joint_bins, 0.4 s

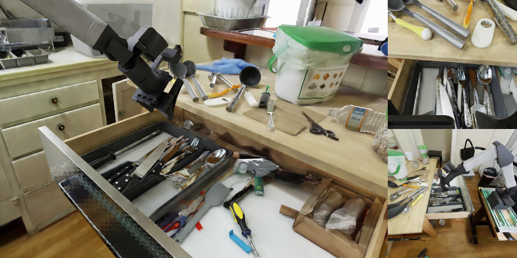R joints -10 133 95 -8 -14 -13, 562 -63 1, 70 13 -70, 17 -99 -2, 74. Camera 167 -602 310, 62 63 -47, 73 -68 6

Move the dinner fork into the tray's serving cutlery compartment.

121 165 141 150 117 119 255
